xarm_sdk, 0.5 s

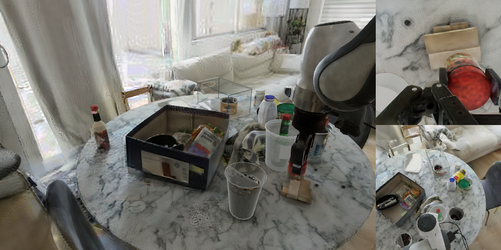R 343 -10 101, -1 0 -100, -23 97 0, 45. Camera 120 519 491, 71 -53 -46, -62 -79 -3
arm.set_servo_cartesian([343.2, -10.4, 101.1, 179.9, -0.3, -166.5])
arm.set_gripper_position(427)

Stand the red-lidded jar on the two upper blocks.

arm.set_servo_cartesian([333.8, -19.5, 78.4, 179.7, -0.1, -165.5])
arm.set_gripper_position(37)
